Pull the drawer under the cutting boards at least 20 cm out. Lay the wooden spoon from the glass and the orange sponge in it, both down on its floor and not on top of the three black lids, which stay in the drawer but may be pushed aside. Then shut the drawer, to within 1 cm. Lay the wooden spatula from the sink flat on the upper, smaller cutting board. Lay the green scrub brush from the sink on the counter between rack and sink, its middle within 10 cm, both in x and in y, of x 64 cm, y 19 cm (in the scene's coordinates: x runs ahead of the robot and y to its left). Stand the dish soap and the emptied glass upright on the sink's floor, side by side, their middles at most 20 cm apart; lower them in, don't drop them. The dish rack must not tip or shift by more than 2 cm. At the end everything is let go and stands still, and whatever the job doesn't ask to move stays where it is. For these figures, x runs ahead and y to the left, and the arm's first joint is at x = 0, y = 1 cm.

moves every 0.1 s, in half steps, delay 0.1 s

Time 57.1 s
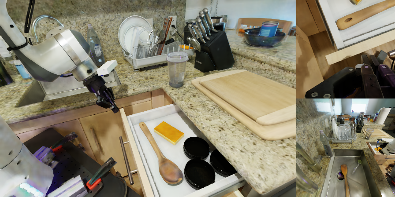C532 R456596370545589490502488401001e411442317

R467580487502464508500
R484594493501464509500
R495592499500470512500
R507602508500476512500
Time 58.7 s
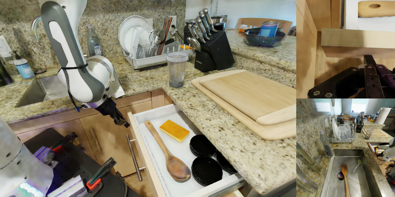C532 R470618373551586508534488407000e432455338

R617512544517496474500
R618510546518496475500
R615510545518496475500
R614510546518496475500
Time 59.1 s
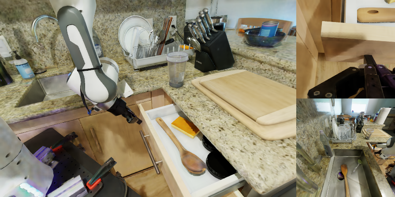C532 R483618377561578513535489407000e435458340

R614512546518496475500
R612512548518496475500
R612514548517496478500
R612514548517494478500
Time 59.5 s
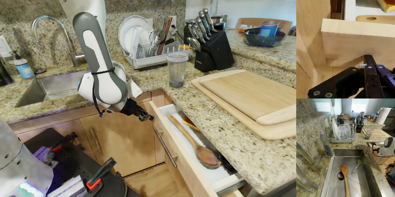C532 R497617382570568519535490407000e439462343

R614514546515494482500
R611516546514494485500
R584516536513496490500
R578516533509496495500
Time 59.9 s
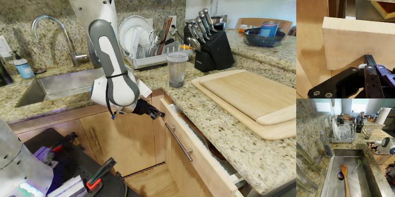C532 R511617387576560524536491407000e444467345

R568516529508496498500
R563516528505496501500
R551518523505496501500
R544518520
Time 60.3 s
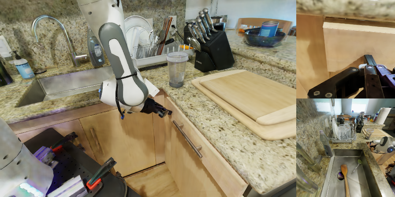C532 R519617390578557525536492407000e447470346

R539520519503496505500
R535520516501496506500
R529520513501496506500
R527520514500496504500
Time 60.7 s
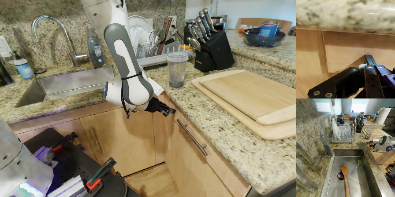C532 R524616392579556525535493407000e448471346

R526520512500496504500
R529520513500494504500
R529520513500494504500
R525520511500494504500
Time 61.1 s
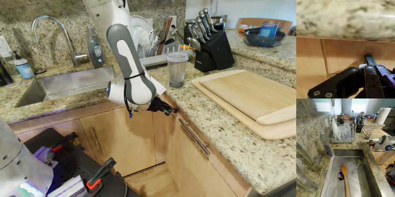C532 R526616393579556525535493407000e449472346

R520520509500494504500
R520520509500494504500
R520520509500494504500
R520520509500494504500
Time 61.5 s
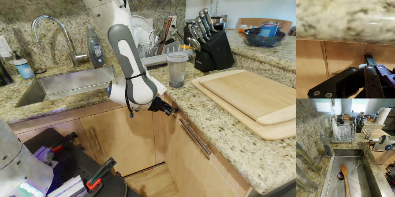C532 R526617393579556526535493407000e449472346

R520520509
R518518508
R520516507
R520514507
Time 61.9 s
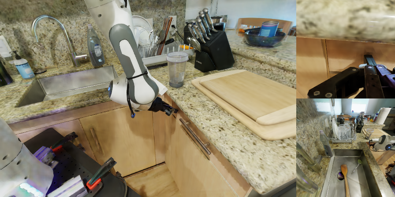C532 R526617393577558526537493407000e450473346

R520514507
R520514507
R520514507
R520514507
R520514507
R520514507
R520514507
R520514507
R492514498
R464514486
R438514478
R411504471
R391490469
R387472470
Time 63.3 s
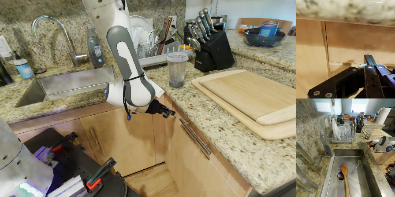C532 R521620391577558526538492408000e449472346

R380436471
R374404472
R369380480
R398398481
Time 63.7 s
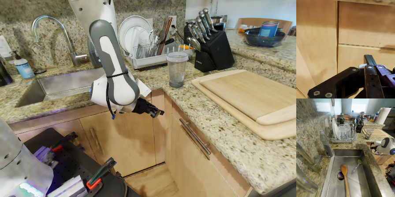C532 R507615390576559527538493408000e442465345

R398394484
R395394488
R381388496
R373388510497500499514
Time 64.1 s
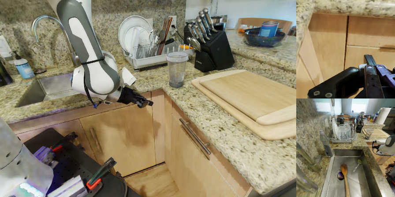C532 R493599392577557527537494407000e428453336

R372392516498500501507
R384406516499500503508
R396422513499502505500
R404438515497508511509
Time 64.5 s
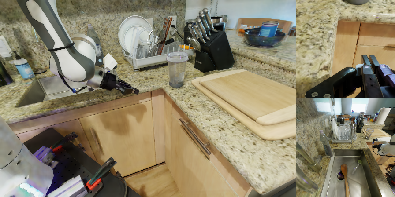C532 R477585398578557527536495407010e415446328

R407450520497512518506
R408458525497516523505
R409466535498518524505
R410472544498518524505
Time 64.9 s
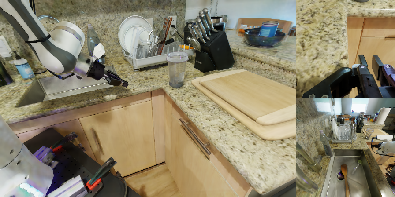C532 R465578403574564519528496404017e408443322

R411480550499518526505
R411490553497518527506
R413498554497518527506
R416506554496518525505
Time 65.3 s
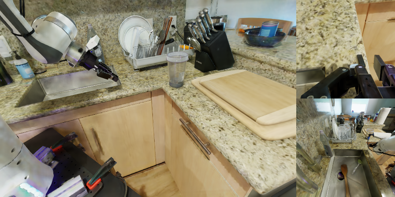C532 R454575410568572513519499402025e406443321

R416520554495520524505
R417532556494520525506
R417540556493522523505
R419548555491522524506
